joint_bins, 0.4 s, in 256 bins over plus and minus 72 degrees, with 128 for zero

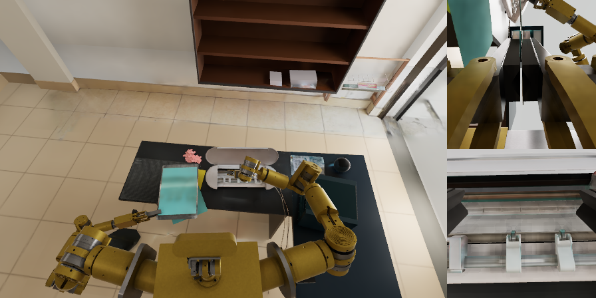R joints -27 77 29 -84 28 99 71, 548 -159 76, 54 -2 -84, -6 -100 -1, 89. L joints 98 59 -94 -70 -128 76 23, 303 306 77, 25 -97 0, 0 0 100, 2. Camera -137 -40 1335, 56 -1 -83, -2 -100 0

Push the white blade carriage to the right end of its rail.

127 120 128 121 131 128 128 254 118 133 129 153 132 138 141 0
